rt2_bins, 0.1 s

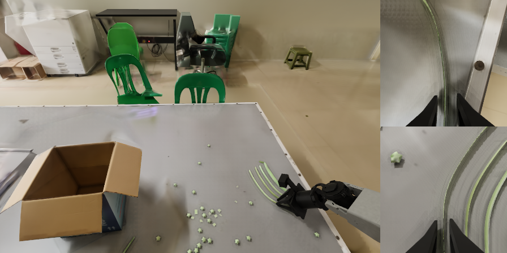R 536 -290 19, 36 45 -82, 79 -61 1, 13. L 281 381 17, 16 -48 -86, -95 -33 0, 21. Base. Camera 157 57 693, 78 0 -63, 0 -100 1

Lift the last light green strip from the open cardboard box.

0 125 129 133 128 130 128 211 129 129 128 128 128 128 210 128 128 128
